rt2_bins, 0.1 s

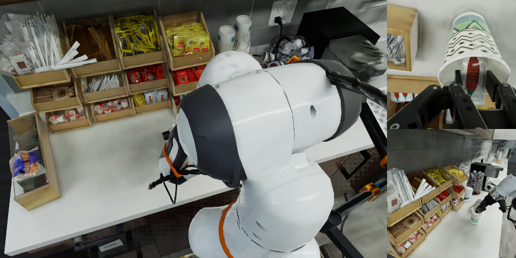R 464 30 119, 50 3 -87, -8 100 -1, 35. Camera -100 158 904, 58 -19 -79, -30 -95 1

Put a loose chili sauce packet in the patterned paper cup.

0 128 128 127 128 129 128 157
